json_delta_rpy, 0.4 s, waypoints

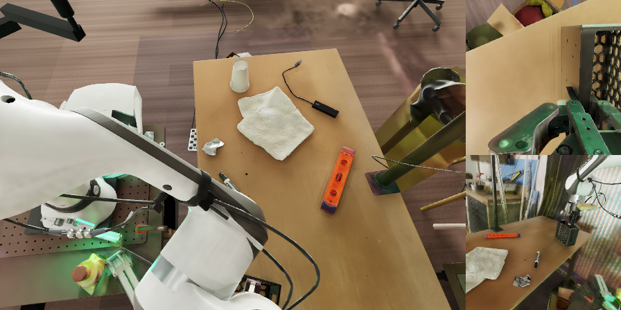R 447 -316 129, -1 1 -100, 34 94 1, 12. Camera 432 -267 724, 3 47 -88, 100 -6 0

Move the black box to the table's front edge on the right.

{"arm": {"position": {"x": 5.6, "y": -3.5, "z": -15.5}, "rotation": {"roll": -0.4, "pitch": -0.4, "yaw": 0.4}, "grip": 0.00}}
